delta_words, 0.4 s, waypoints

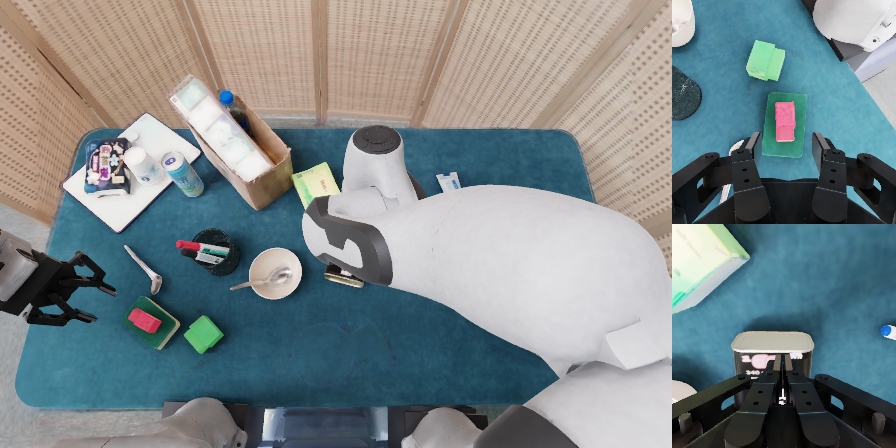R 60 761 253, -1 99 -14, 97 -2 -23, 1. L -442 701 105, 40 89 -23, -48 -1 -88, 46. Camera 855, 1 93 36, 100 -2 0

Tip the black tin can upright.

R left 8 down 12 away 7 tipnear 1 cw 1 tipleft 1 close 1 L right 0 close 1
